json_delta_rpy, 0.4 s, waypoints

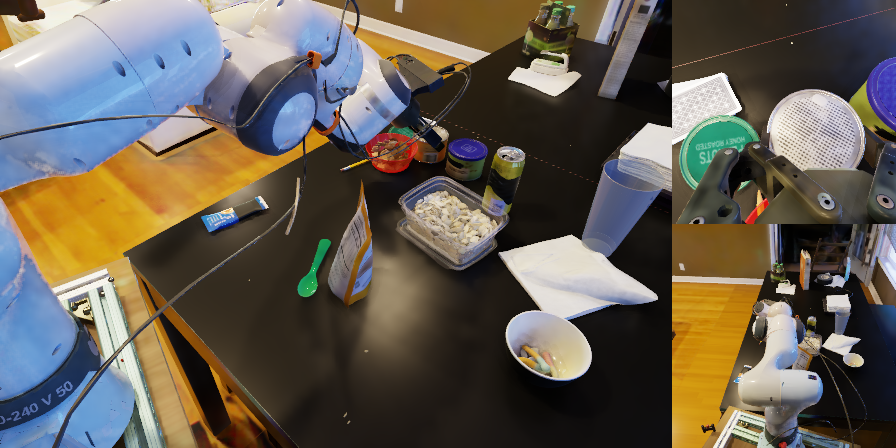R 837 310 43, 67 -9 -74, -13 -99 1, 83. Camera 149 -391 623, 38 64 -67, 85 -52 -1

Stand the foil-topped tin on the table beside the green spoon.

{"arm": {"position": {"x": 7.5, "y": 0.7, "z": 68.1}, "rotation": {"roll": 0.0, "pitch": -0.1, "yaw": -0.1}, "grip": 0.50}}
